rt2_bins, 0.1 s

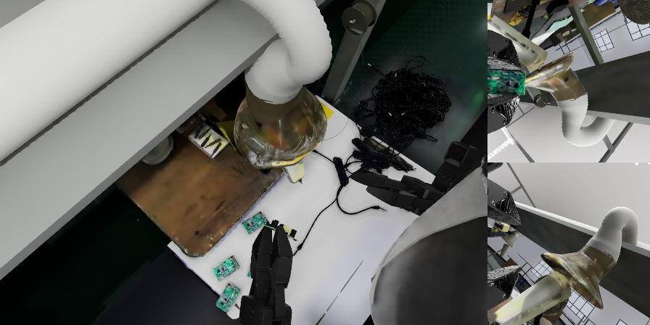R 184 -97 227, 72 58 38, 64 -35 -68, 55. L 243 96 256, 57 -78 26, -52 -10 85, 33. Camera 191 226 855, 27 -29 -92, -73 -69 0

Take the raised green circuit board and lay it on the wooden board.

0 128 128 128 127 128 128 104 128 129 128 128 128 128 255
